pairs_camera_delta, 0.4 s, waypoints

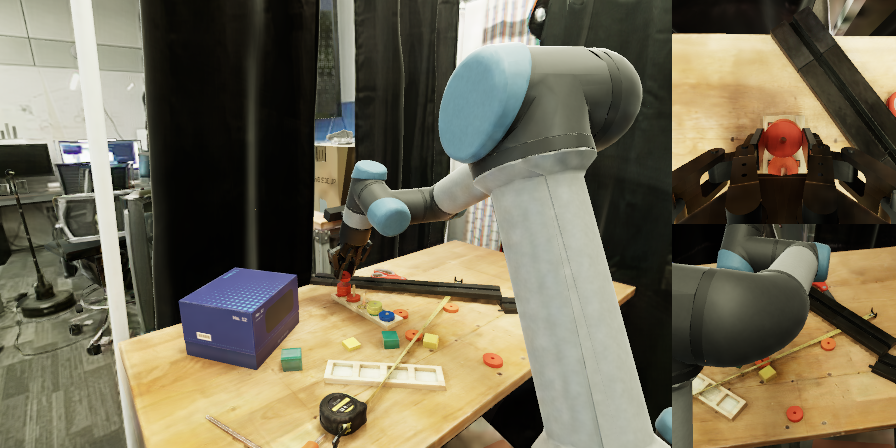R 24 125 968, -18 85 50, 80 -17 58, 34. Camera 444, -3 -97 -25

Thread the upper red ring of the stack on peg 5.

position x=-2 y=+2 z=+4 rotation rx=-7.5 ry=+1.7 rz=-5.6 grip=-17
